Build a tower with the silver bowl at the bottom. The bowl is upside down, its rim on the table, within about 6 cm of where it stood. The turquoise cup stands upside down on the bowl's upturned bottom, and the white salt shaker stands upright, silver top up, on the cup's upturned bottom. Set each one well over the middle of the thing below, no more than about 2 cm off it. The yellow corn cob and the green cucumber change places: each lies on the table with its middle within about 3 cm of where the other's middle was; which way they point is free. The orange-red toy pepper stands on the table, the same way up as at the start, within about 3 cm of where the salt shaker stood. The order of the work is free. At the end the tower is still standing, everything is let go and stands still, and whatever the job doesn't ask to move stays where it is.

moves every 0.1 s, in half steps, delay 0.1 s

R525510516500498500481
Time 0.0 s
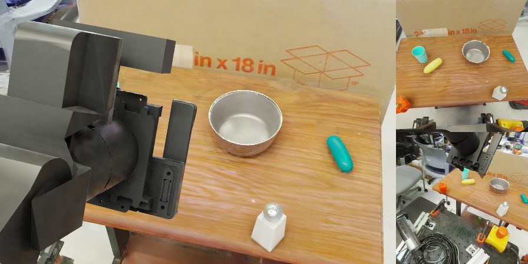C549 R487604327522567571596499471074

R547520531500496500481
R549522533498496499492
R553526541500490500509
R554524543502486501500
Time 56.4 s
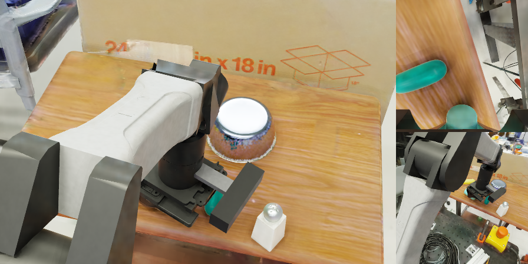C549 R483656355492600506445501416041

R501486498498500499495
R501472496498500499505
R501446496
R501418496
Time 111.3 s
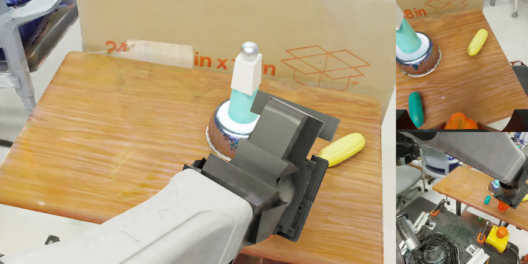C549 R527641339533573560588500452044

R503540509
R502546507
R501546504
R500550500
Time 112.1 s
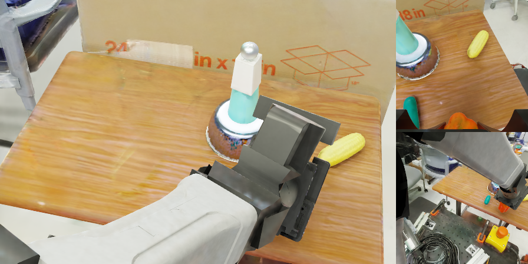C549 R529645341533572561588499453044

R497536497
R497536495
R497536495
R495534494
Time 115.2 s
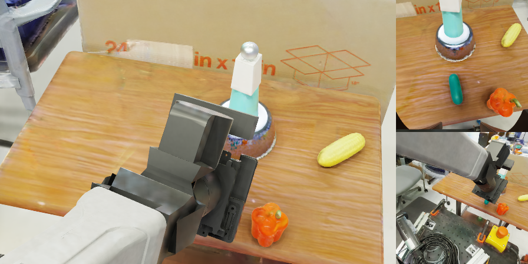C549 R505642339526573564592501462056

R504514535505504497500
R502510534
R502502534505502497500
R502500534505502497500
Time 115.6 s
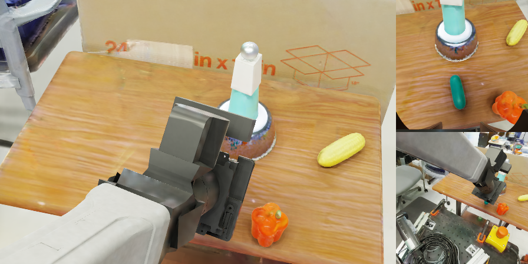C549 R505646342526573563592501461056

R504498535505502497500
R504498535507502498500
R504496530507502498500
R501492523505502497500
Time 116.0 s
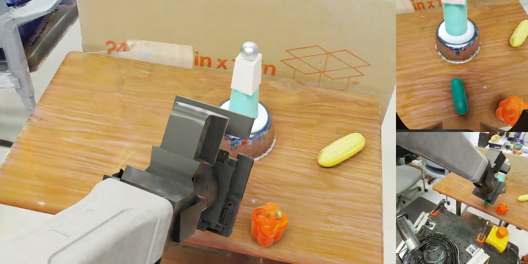C549 R505648344526573563592501462056

R502488521505502497500
R500488521505502497500
R503488520505502497500
R501490519
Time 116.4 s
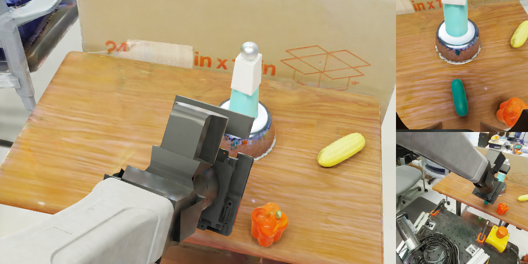C549 R505647345526573564592501462056

R501490517
R502494509
hold
hold
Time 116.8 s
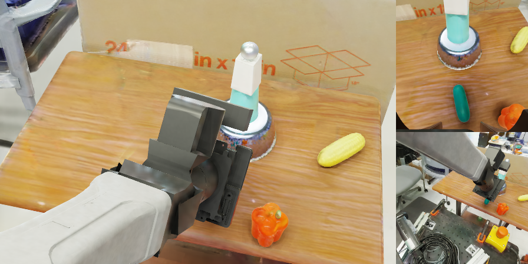C549 R505646347527571565592501461056

hold
hold
R506520514
R514538531
R517548542
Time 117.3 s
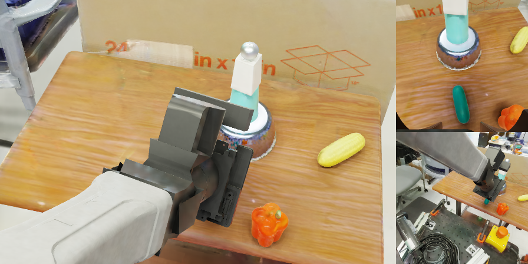C549 R506648349527571564592500461056

R516544544
R514526538504502499500
R513512535507502498500
R508502528507502498500
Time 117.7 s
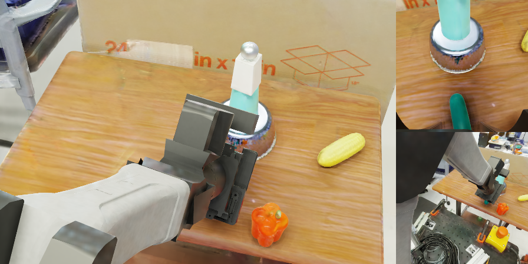C549 R508656354527573563592501460056

R506500521
R504500514
R502500507
R501500504500500500495
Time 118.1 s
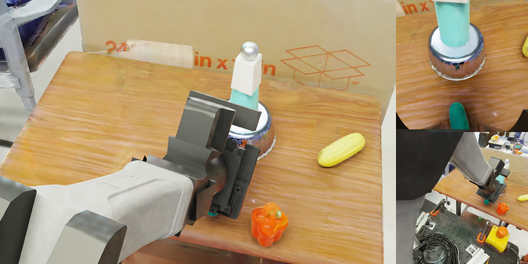C549 R509657356528571564591501460056

R499500502500500500495
R499500502500500500491
R498500499500498500491
R498500499500498500491
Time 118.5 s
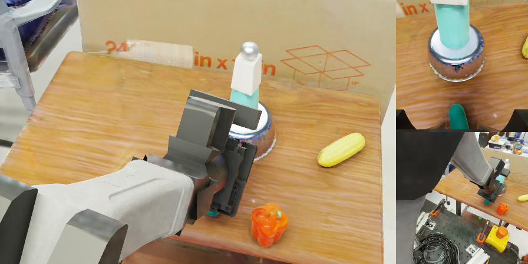C549 R509656356528571564591501459036

R498500499500498500491
R498500499500498500491
R498500499500498500491
R498502499500498500491
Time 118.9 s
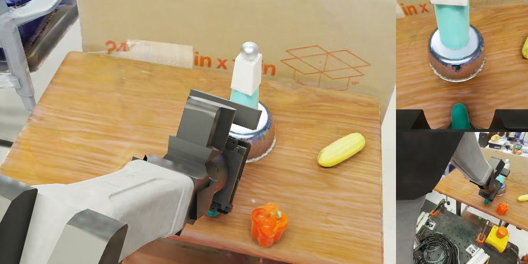C549 R509656356528571565591501459024

R498502499500500500491
R500502500500500500491
R500502500500500500495
R500502500500500500491
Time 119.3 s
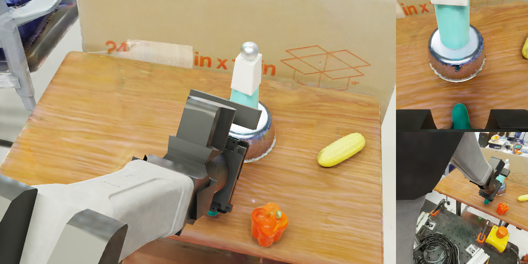C549 R509656357528571565591501459020

R500502500500500500495
R500502500498500499495
R499486498498500499495
R498472493498500499505
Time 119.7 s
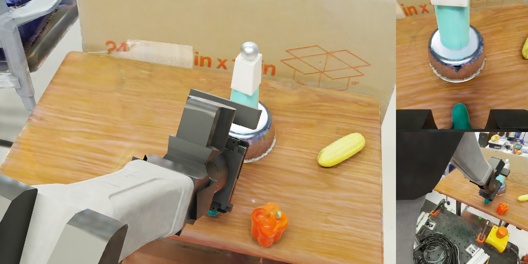C549 R509656357528571565591501460019

R497446491
R495418488
R497420491
R497434495
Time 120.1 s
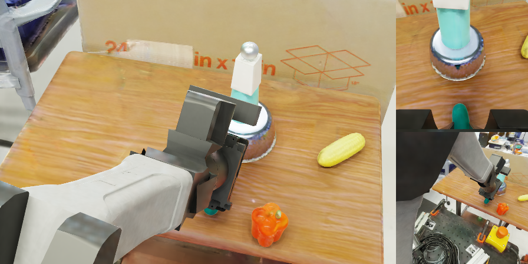C549 R509651356528572564591501460019

R498464493
R496486486
R496488486
R497486489
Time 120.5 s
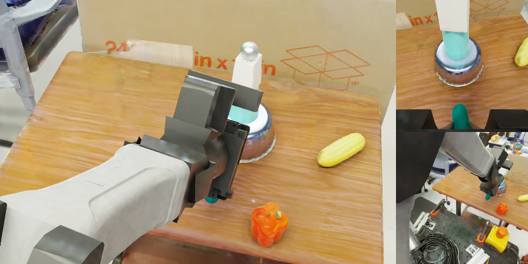C549 R509648356528571565592501460019

R498484493
R501482498
R502484501
R503488503
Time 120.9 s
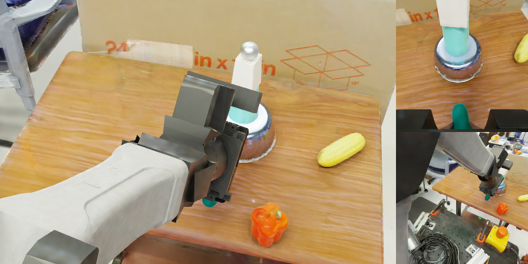C549 R508647355527572564592501460019

R503494503
hold
hold
hold
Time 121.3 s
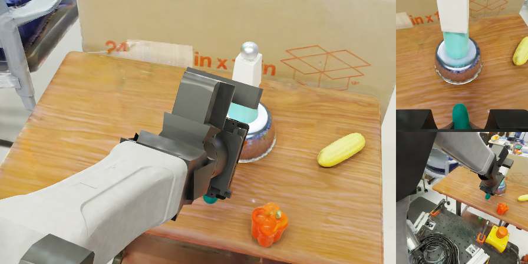C549 R509646355528571564592500460019

hold
R479500521499502502500
R456498541
R456498543
R446512547496506505500
R449530537492512506500
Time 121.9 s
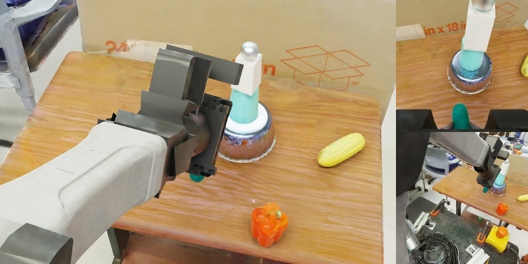C549 R502640363528568568593500462019

R446538540488514507500
R435538543489512507500
R434534545490514505500
R437532542492514506500
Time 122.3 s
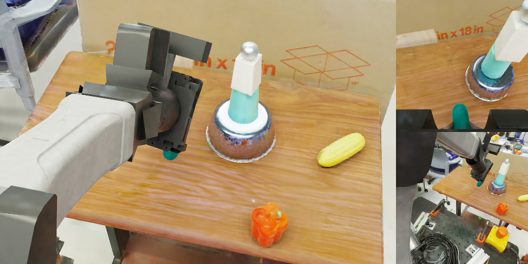C549 R491640372529569566591501460019

R439536542491516503500
R440542541491516503500
R443546537491516503500
R451558531491514503500
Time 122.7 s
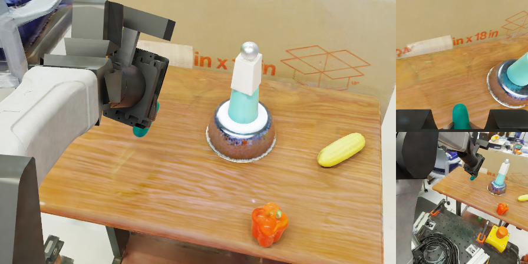C549 R480639382531568566590502456019

R462566524491512503500
R471568519491512502500
R485562508491510502500
R495560503493508502500
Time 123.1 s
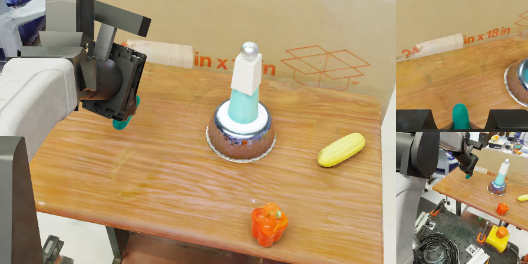C549 R473644387533569564589501454019

R502558499493506502500
R506558500495506503500
R506562500495506503500
R508562502496504501500
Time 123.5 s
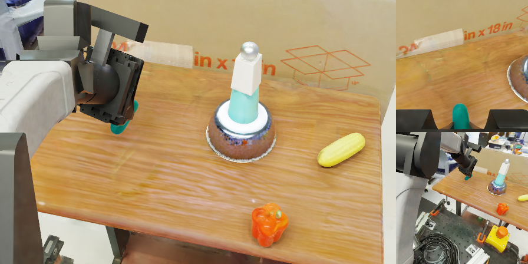C549 R473647387533570563588501453019

R506556502
R506558500
R506560500
R506564500
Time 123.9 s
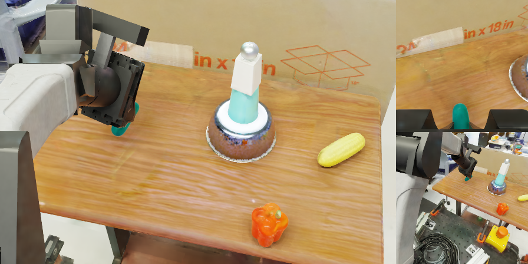C549 R473648388533570564588501453019

R507564496495504503500
R506560493493504502500
R507554492493504502500
R506552493495504503500
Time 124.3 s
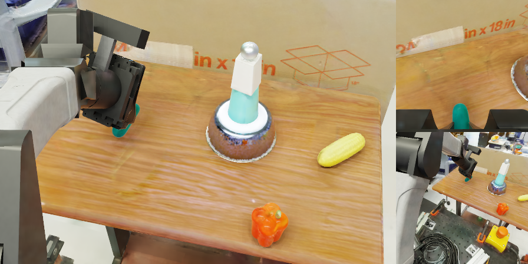C549 R473650388533570564588501453019

R506550493495504503500
R506550493495504503500
R505546491493502502500
R502532492
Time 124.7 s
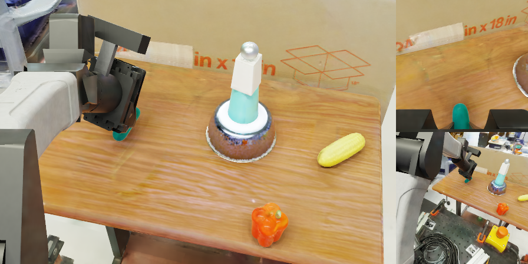C549 R473655387533571562588501452019

R501510498
R501494504
R501494502
R501496502
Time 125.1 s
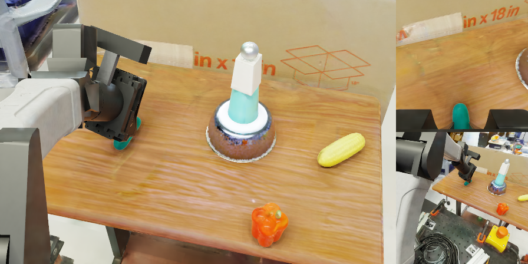C549 R473656387533572561588501452019

R499496502
R499496502
R499496502
R499496502
R499496502
R499496502
R499496502
R499496502
R499496502502500499526
R499496502502500499526
R499496502502500499518
hold
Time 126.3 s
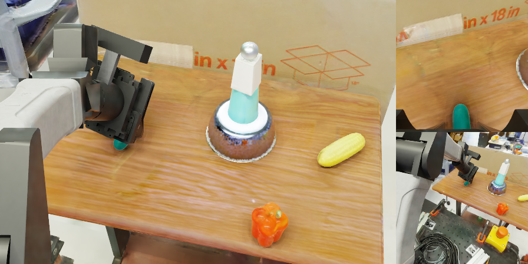C549 R473656387533571562588501452046

hold
hold
R501500496
R493482481
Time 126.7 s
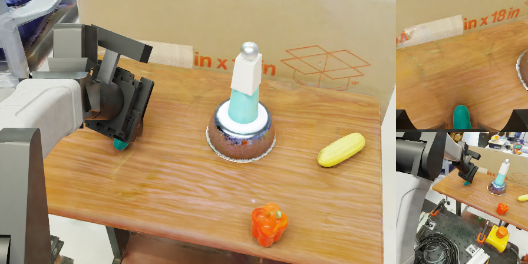C549 R473656387533571562588501452046

R485464466
R477432445
R466400438504502499500
R473380429517506492500
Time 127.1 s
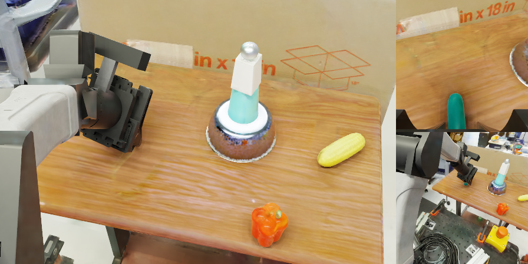C549 R472652380534572561587500451046

R489380424524510488500
R515402421530514482500
R533412437535518479500
R538424455538518478500
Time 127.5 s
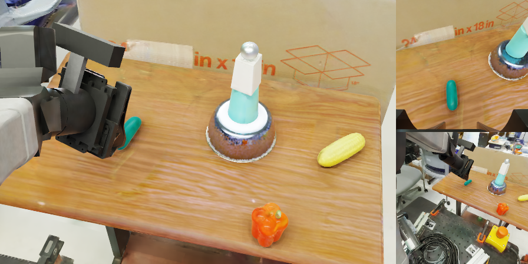C549 R472637366541562567585500448046

R534426469537516480500
R520440489530510484500
R509454505522506490500
R500468513514502494500
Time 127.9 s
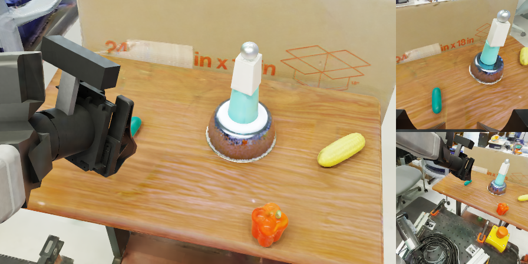C549 R476630361550549571582500442046

R498482508507500496500
R497488503
R496492501
R496492499
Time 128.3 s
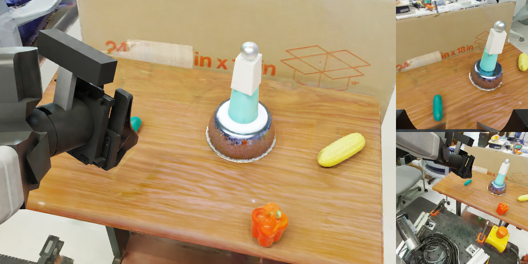C549 R476628362551546572581501442046

R496494499
R499494498
R501496498
hold
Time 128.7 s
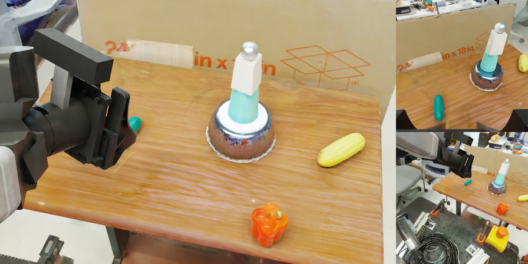C549 R476627362551546573582501442046

hold
hold
hold
hold
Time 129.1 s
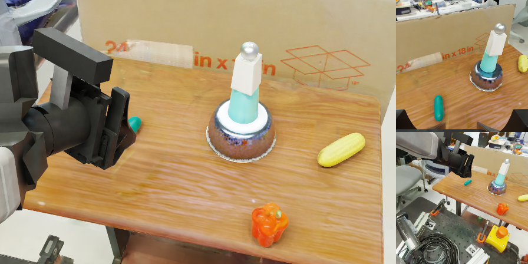C549 R476627362551546573582501442046

hold
hold
hold
hold
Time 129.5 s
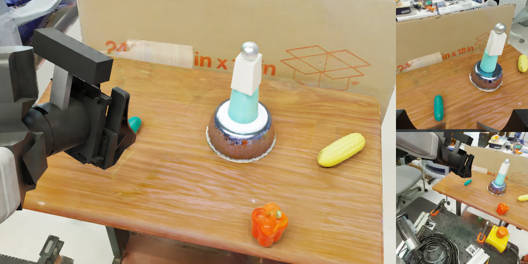C549 R476627362551546573582501442046

hold
hold
hold
hold
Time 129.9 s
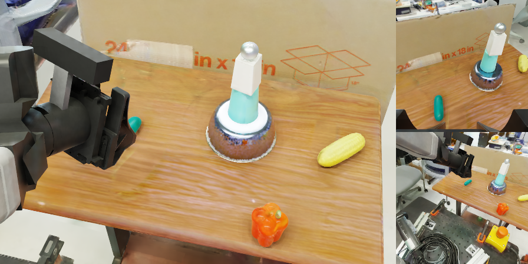C549 R476627362551546573582501442046

done
